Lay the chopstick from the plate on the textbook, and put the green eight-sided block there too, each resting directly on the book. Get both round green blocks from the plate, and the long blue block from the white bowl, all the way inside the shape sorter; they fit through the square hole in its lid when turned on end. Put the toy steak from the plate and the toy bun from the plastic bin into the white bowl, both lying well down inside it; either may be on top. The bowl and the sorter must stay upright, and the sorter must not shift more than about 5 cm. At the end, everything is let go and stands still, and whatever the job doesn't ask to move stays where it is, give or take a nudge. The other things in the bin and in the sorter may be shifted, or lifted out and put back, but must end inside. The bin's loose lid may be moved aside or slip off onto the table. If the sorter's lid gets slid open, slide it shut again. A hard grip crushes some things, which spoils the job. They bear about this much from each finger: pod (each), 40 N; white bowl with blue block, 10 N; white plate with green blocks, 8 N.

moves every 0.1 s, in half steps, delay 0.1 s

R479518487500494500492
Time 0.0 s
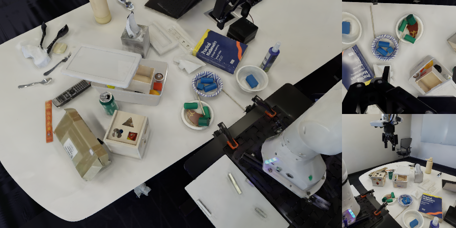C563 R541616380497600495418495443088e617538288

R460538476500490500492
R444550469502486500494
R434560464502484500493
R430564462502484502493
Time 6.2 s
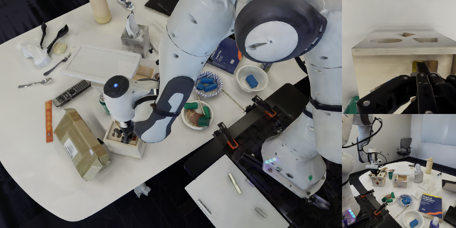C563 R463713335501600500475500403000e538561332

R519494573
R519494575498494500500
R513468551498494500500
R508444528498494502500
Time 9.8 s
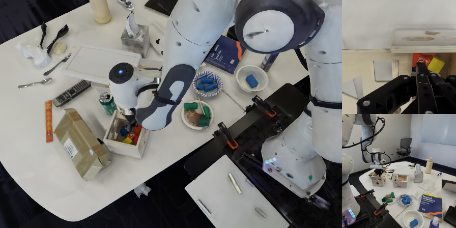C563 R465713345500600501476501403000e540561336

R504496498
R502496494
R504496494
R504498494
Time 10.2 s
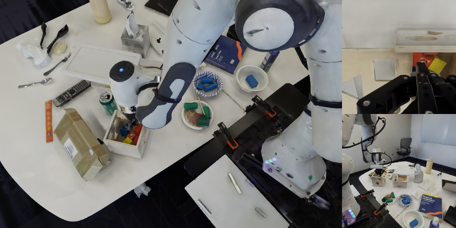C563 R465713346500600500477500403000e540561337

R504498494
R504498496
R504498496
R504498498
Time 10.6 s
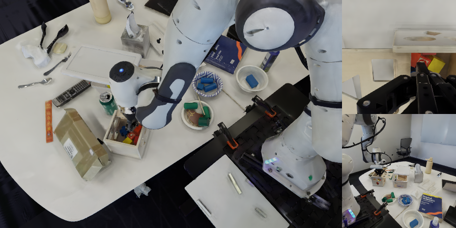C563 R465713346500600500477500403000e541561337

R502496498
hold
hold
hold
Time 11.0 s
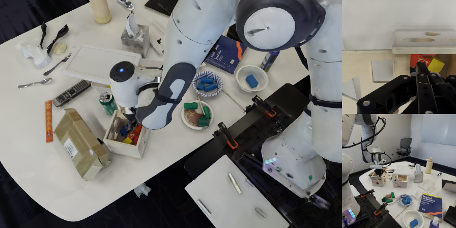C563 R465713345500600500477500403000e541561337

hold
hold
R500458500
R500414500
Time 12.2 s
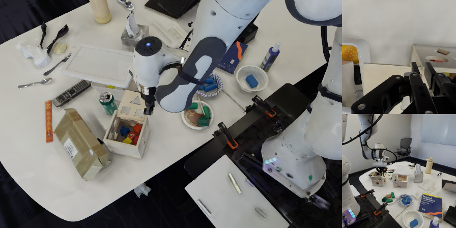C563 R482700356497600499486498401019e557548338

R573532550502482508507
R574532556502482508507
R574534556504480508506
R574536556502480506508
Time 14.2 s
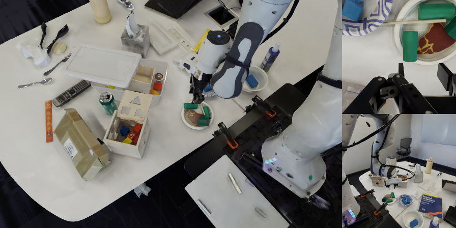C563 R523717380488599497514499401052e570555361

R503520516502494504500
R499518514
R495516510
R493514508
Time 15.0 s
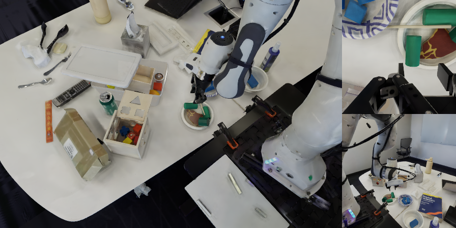C563 R525719382486599497517500401052e571557363

R494504502
hold
hold
R500496498
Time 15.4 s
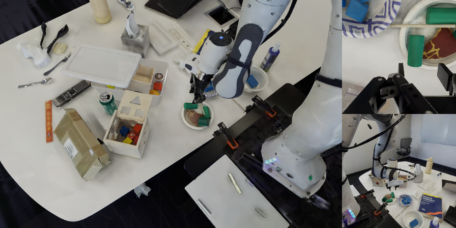C563 R524720383486599498517500402052e570558364

R502496500
R502496500
R502496500
R502496500
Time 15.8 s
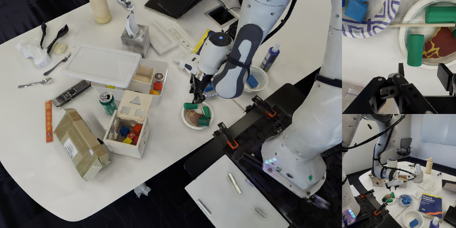C563 R524720382486599497516500401052e570558364

R502496500
R502496500
R502496500
R500526500500506498500
R498556498500510496500
R492584497500508496500
R484606493498506498500
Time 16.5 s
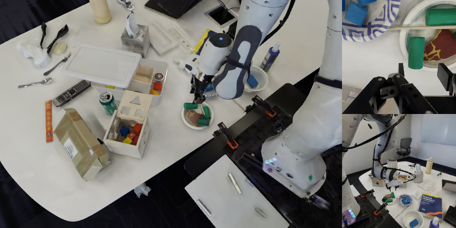C563 R525722383487599498514500401052e567560364

R482600497
R486586501
R490560507
R495538508
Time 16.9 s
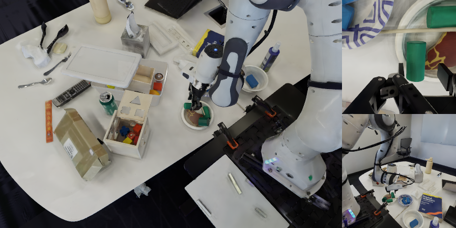C563 R523733381487599497513499401052e559569367

R497522508
R496514506
R496512502502502498460
R498512502502502498460
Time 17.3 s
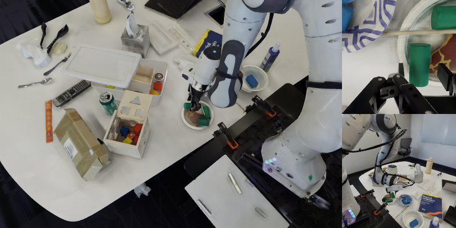C563 R523736382487599497513499401050e558572368

R498512500502502498460
R498510498500500500462
R500506500500498500471
R502506500500498500471
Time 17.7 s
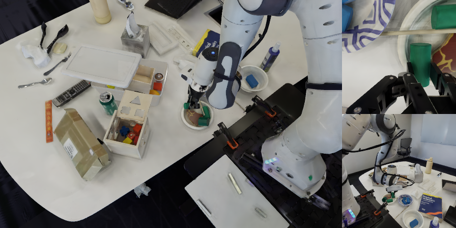C563 R522736382488599498511500401029e556572367

R502506500500498500471
R502506500
R502506500
R502506500
R502506500
R502466500
R502426500
R502386500
R508354496
R520372493
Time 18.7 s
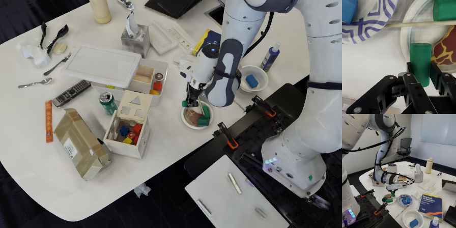C563 R519731383486599499511500401029e559568367

R529404490500496494490
R533442486500496494490
R529466480498494494490
R523478481498494494490
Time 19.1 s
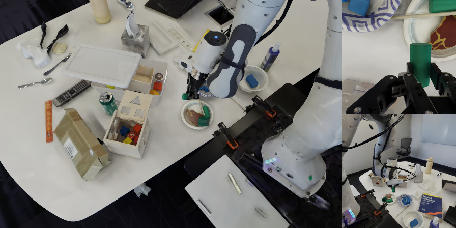C563 R520720384485599499509501400029e567558363

R521480485498494494490
R518478493
R512480497
R506486500
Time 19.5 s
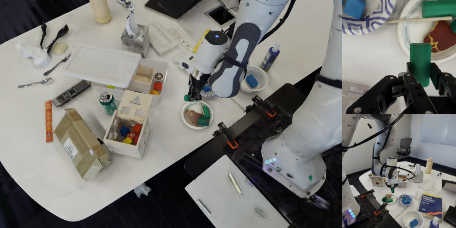C563 R522718382487599497512499401029e569556362

R502494500
hold
R496504498
R496506500
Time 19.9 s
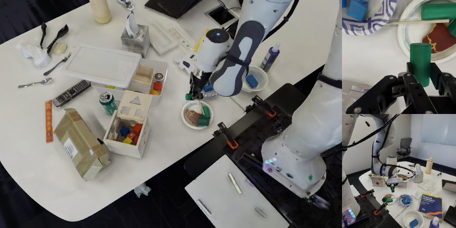C563 R523716382488599498513499401029e571555361

R496506500
R496506500
R496506500
R496506500
R496506500
R496506502
R496504502
R496504504
R496502504
R496502504
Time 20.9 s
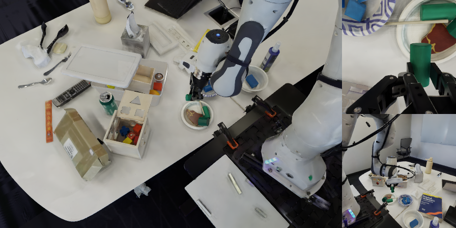C563 R523717382488599497513499401029e571555361

R496500502
hold
hold
hold
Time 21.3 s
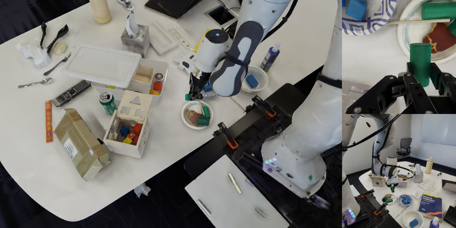C563 R522717382488599498512499401029e571555361

hold
R473466484500504498490
R446432469500508496490
R425430457502510492490
R423434455501512488490
R429450456503512486490
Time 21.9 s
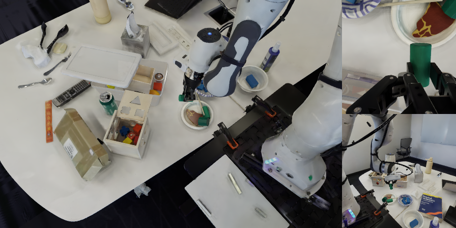C563 R513712378488599497509498400029e569553357

R429464454501514486490
R429472454499514488490
R429476456499514488490
R429478458499514488490
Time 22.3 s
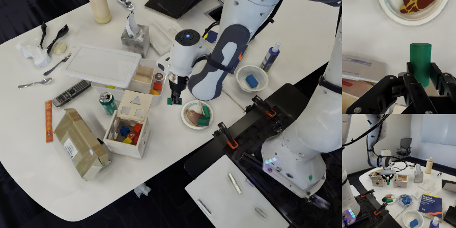C563 R501707370493600499503499400029e564550349

R427478458499514488490
R427480456499514488490
R425482455497514488490
R423486453497514486490
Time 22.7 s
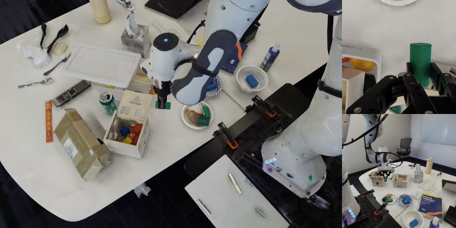C563 R489704364497600500497500400029e559550344

R423488455497514486490
R421490453495514488490
R419492453495514488490
R419492453495514488490
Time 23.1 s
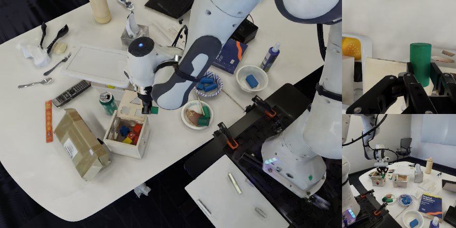C563 R477701357501600500491500400029e554552340

R419494453495514486490
R417492451495514486490
R417494451495514486490
R417502451495514486490
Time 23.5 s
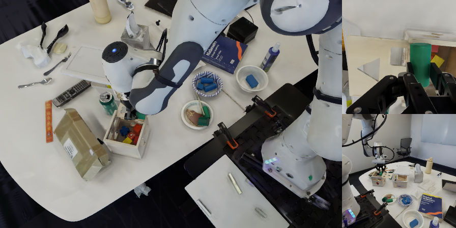C563 R465699350505600500485501401029e547555338

R417512451493516486490
R421518453493514486490
R444548467493512490490
R465568482496508492490
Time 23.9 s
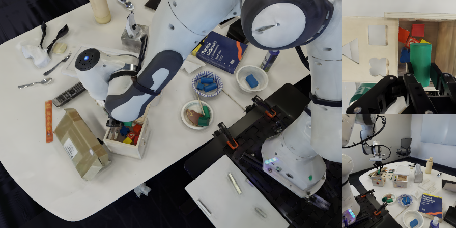C563 R453699343509600499479501402029e540561336

R486578493496504494490
R494574502496502494490
R492550504
R490540507
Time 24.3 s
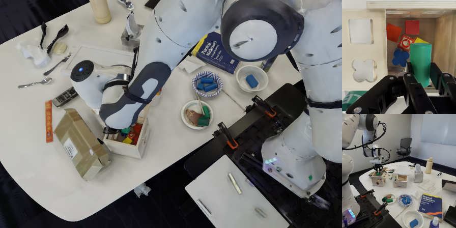C563 R451709340512599497477500403029e535569337

R490532507
R492530504
R494528504
R496526504
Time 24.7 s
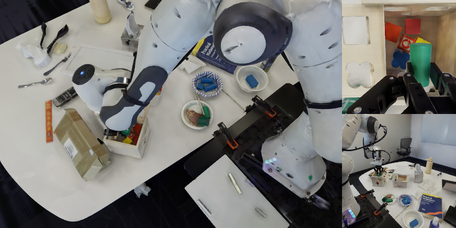C563 R450714340513599496476499403029e532572338

R496526506
R496524506
R497524508
R497518508
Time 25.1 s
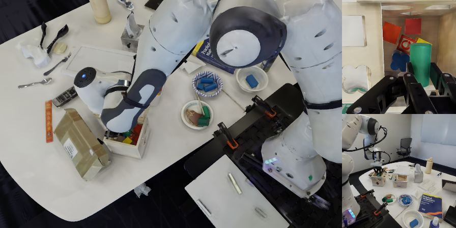C563 R450717340513599496476499403029e531574338

R497512508
R496508506
R496506506502498502514
R496504506502498500510
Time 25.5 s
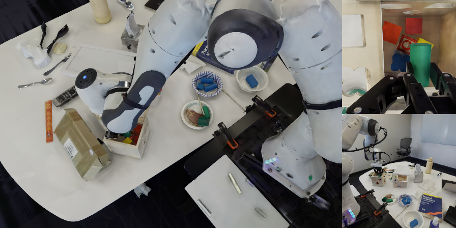C563 R450718341513599496476499403029e531575338

R498504504502498500510
hold
hold
hold
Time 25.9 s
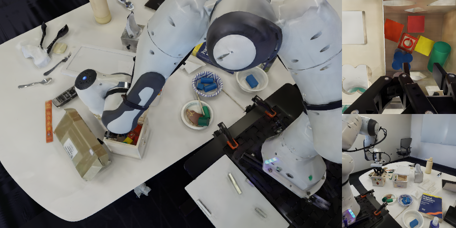C563 R449719341512599497477500403039e530576338

hold
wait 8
R500456500
R502414500
R504372498
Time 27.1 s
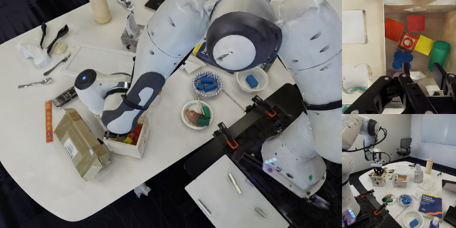C563 R449718342512599497477500403039e531575337

R512342495
R542334499498508496500
R573340508498516496500
R603398518500526498500
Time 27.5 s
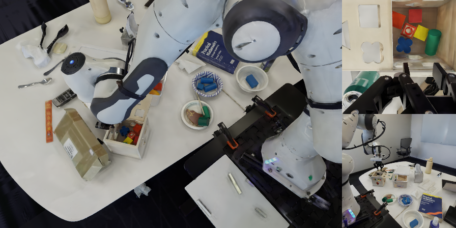C563 R446699344510599500476502403039e536566335

R620452523502532498500
R626496522502536498500
R620520523502538500500
R616526523504538502500
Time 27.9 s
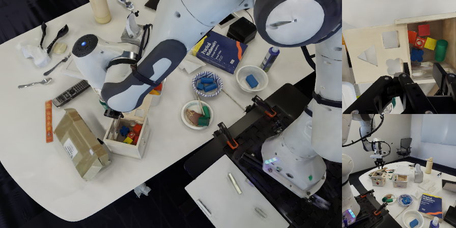C563 R458691349511599501464505407039e545555334

R610524523504538504500
R606518526506538504500
R606514528506540504500
R604512530506538504500
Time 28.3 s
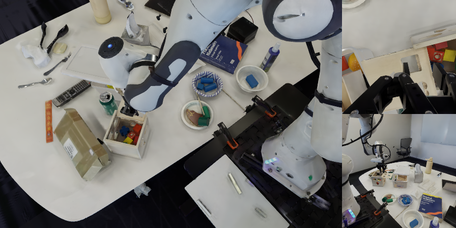C563 R471697355511599502450507414039e549553335

R604514530508538503495
R606516532508538503495
R604516530508538503500
R602516530508538503500
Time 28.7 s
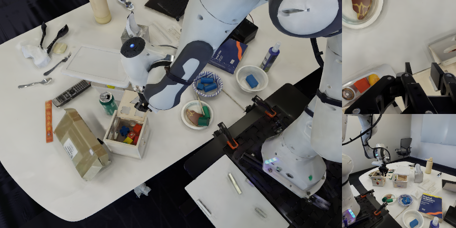C563 R484702361510599503436509424033e551551335

R602516528510536503500
R600514528510536503500
R600516526510536503500
R598516524508538503500
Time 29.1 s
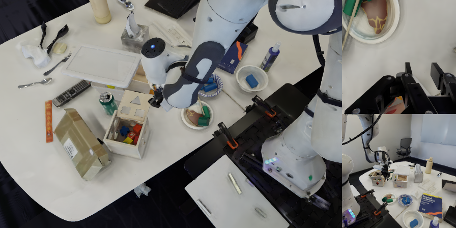C563 R496707368510599506424512436033e553550336

R596516522508536503500
R596516522508536505500
R596520524508538505500
R594522522508538503500
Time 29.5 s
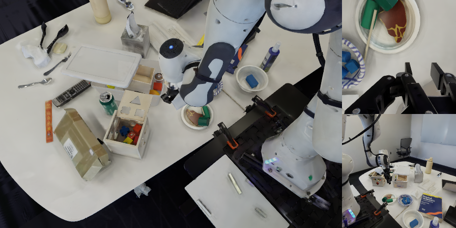C563 R509711374510599509415513449033e553550337

R591526520506536504500
R581528519506534504500
R573526514506530504500
R563522510504526504500
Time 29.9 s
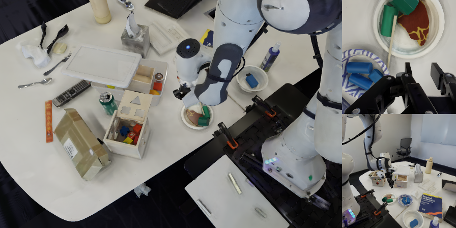C563 R521714380510599511408514464033e552551338

R546516501502520502500
R536516498502518502495
R530516496502516502495
R528516494502514502500
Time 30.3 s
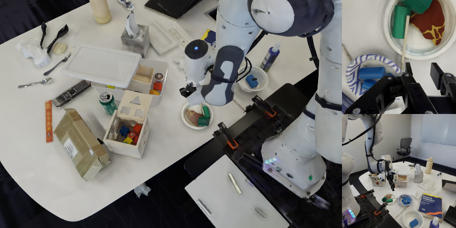C563 R527717382511599513405514472031e550553339

R528516492500514502500
R528516492500512502500
R526514494500512502500
R526514494500512502500
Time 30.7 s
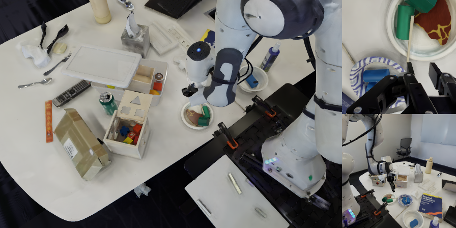C563 R530719383511598513404514475028e548555339

R524512493500512502500
R519508491500512502500
R515506489500510502500
R513502487500508502500
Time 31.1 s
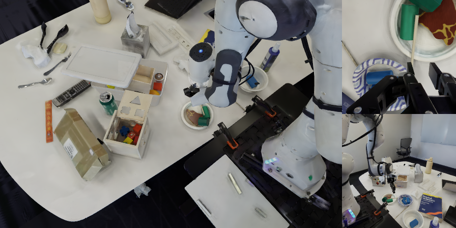C563 R532720384512598514404515477028e547556340

R511500487500508502500
R511500485498508502500
R511500485498508502500
R509500487498508502500
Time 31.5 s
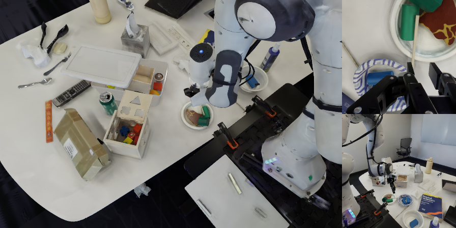C563 R532721384512598514404514478028e547557340

R505498492
R504498496
hold
R500496500
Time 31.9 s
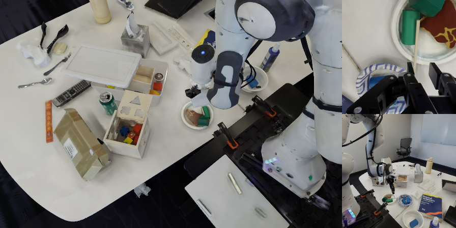C563 R533721383511598513403514480028e547557340

R498496500
R498496498
R496496498
R496496496
R498498496
